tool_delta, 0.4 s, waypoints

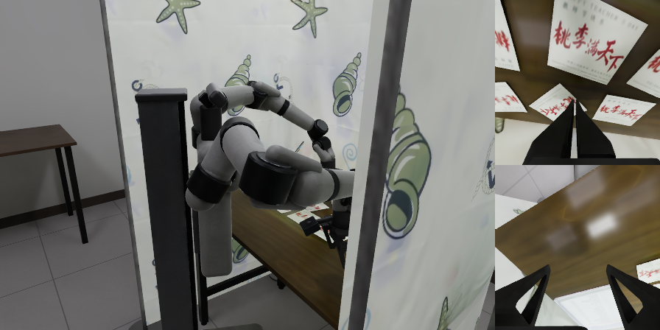R 242 536 782, -1 100 -2, -14 1 99, 89. L 322 573 1270, 9 100 0, -66 6 75, 3. Base. Camera 616, 0 34 94, 100 0 0

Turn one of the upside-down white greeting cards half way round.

R500500500500500500500 L506484500498498470499 B500500500
